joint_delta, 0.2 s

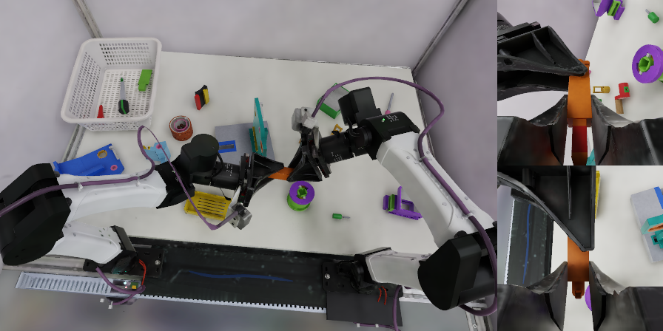R joints 19 76 65 -59 -60 -52, 194 -97 205, -12 87 -48, 97 1 -22, 22. L joints -51 80 36 29 39 86, 194 -64 200, -2 -98 -17, -22 17 -96, 21. Camera -122 -14 829, 46 2 -89, 7 -100 1

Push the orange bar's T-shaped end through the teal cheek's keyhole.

R500500500500500500478 L500500500500500500479
